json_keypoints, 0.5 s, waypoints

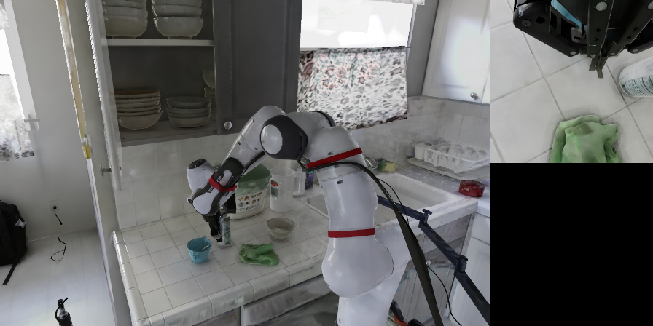R 613 81 286, 3 -25 -97, 89 -44 14, 4. Camera -382 548 995, 81 -48 -34, -51 -86 0
{"arm": {"points": [609.4, 111.2, 402.3, 602.2, 86.5, 284.5, 623.8, 75.7, 288.0]}}

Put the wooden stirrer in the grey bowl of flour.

{"arm": {"points": [606.2, 112.0, 436.7, 600.6, 86.4, 319.1, 618.5, 77.6, 321.9]}}
